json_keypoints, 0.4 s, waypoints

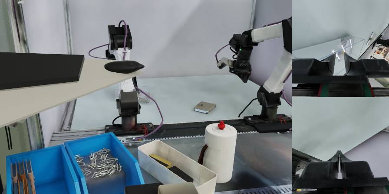R 240 -300 124, 38 -4 -92, 87 -33 37, 0. L 377 236 39, 2 -64 -77, -32 -73 60, 28. Camera -1033 393 534, 93 -14 -35, -15 -99 0
{"right": {"points": [193.8, -295.2, 234.9, 231.0, -297.2, 120.4, 248.3, -303.8, 127.9]}, "left": {"points": [374.0, 313.0, 131.0, 369.2, 218.3, 53.6, 384.4, 253.4, 24.6]}}

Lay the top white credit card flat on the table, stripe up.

{"right": {"points": [193.8, -294.9, 235.0, 231.1, -297.1, 120.5, 248.4, -303.7, 128.0]}, "left": {"points": [370.8, 306.8, 130.2, 366.3, 211.3, 53.8, 381.0, 246.1, 24.4]}}
